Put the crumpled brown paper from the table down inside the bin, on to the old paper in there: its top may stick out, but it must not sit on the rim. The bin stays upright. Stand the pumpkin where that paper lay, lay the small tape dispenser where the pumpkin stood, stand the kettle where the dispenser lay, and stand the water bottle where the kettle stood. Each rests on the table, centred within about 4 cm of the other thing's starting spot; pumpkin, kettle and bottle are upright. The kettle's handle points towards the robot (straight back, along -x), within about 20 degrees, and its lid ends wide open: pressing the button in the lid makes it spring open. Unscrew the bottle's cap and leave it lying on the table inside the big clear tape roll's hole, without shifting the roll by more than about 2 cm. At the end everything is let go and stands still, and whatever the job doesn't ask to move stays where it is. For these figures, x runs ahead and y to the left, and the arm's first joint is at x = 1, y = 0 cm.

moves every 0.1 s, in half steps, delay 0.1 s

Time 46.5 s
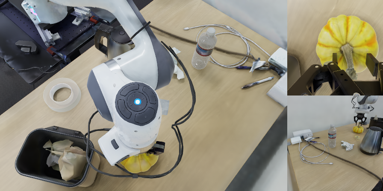C563 R494665285499600502598501480053e436560382

R493492495
R494492497
R496492499
R498494502
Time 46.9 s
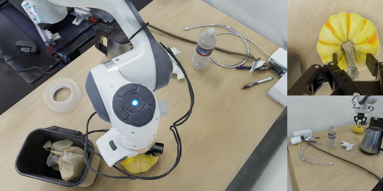C563 R493665284500600501598500480052e436560382

R497494504
R497496506
R497476506
R497454504
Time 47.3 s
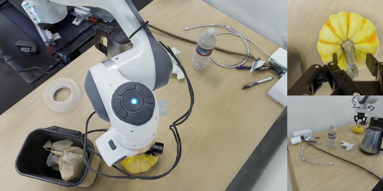C563 R493664284500600501598500479052e435559382

R502438521
R503428541502504502500
R507458595504512503500
R511488638504518503500
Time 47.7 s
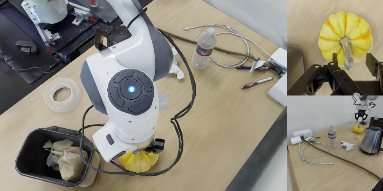C563 R494656286501600499598499479052e434554385

R515522674504526503536
R514544690502530502536
R510554691500530502534
R505556682500530502520
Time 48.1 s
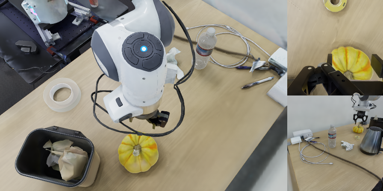C563 R498659308500600501595500468074e435542395

R500550642500524502507
R497542603500518502500
R497524552498510500500
R499510518498506500500
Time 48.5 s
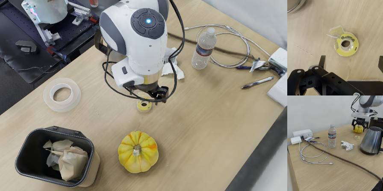C563 R498668331499600501591501459088e435536404

hold
R505494495
R509492496
R511492498
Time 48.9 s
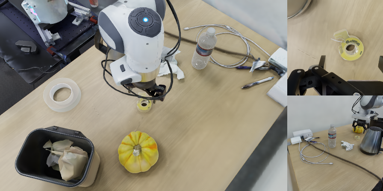C563 R497669332499600501591501458088e435535405

R511494498
R509496498
R507500497
R505502497
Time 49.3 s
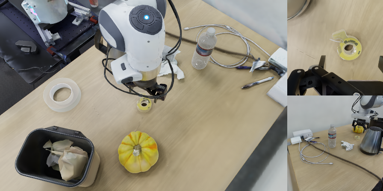C563 R498668332500600500590501457088e435535405

R503502496
R503502496
R503502496
R502502498
R502504498
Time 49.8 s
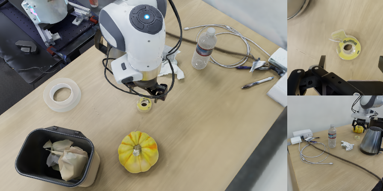C563 R498668332500600500590500456088e435535405

R500504500
R500504500
R500504500
R500504500
R500508498502484500500
R500512498502470500500
R501518496500442500500
R501520496500420500500
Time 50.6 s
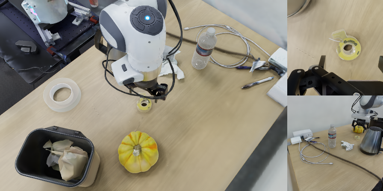C563 R498668332499600501593501463088e435535405

R501522494500408500500
R498524489498402500500
R497548485496426499500
R497572485496452499500
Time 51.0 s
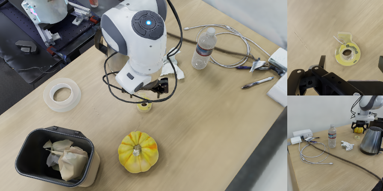C563 R499672333499600503600501504088e436537403

R499576486496474499500
R500572488496484499500
R503546486494488499500
R503522484494490499500
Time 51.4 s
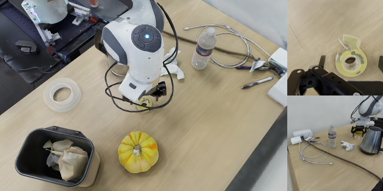C563 R498682333499600503599501515088e438541399

R503502486494490497500
R502494488496490497500
R500494490496490499500
R498494491496490499500
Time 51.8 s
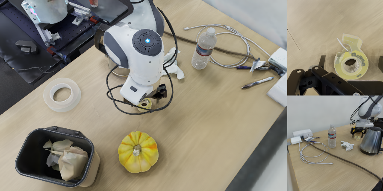C563 R499684333499600502599501516088e438543397

R497496493496492499460
R497496495498496498460
R496498499498498500460
R497498504500498500460
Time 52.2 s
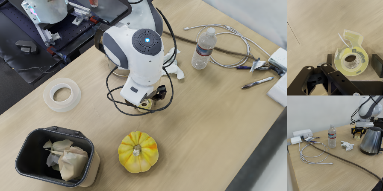C563 R499684331499600501598501519062e438543397

R497500506500500500460
R497500506500500500460
R497500506500500500460
R497500506
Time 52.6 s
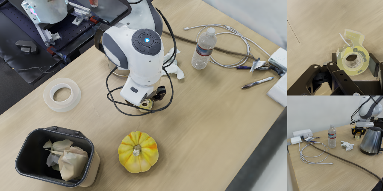C563 R499684331499600500598500520054e437543396

R497500506
R497500506
R497500506
R497478504
R499456504500496500490
R537430509500482500490
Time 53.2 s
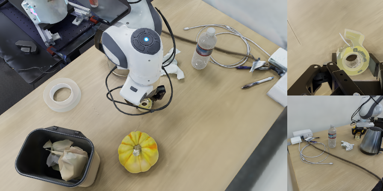C563 R499683331500600500598500520054e437543397

R575408514500468500490
R620416522502448502490
R655434522502436502490
R677466520501426504490
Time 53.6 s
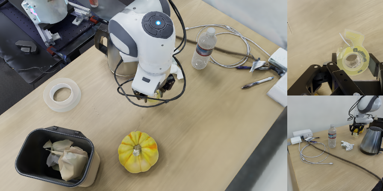C563 R509673335501600500593499538054e437540400

R688494516499422504490
R691530511499424504490
R690556504502428502490
R653580496502446502490
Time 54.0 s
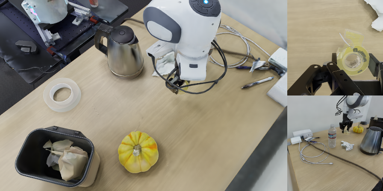C563 R533668341500600499570500571054e444547400

R616594489502460502490
R571584480502478502490
R540566481500488502490
R524540482
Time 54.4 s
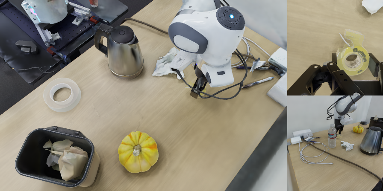C563 R548679342500600500554500584054e454562397

R519522487
R518510491
R516506493
R516506493
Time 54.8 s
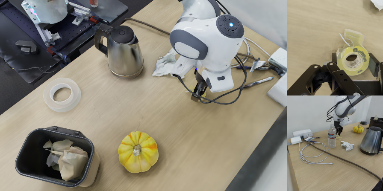C563 R549683341500600500553500585054e455566396

R516506493
R515506495
R515508495
R513508494
R512504492
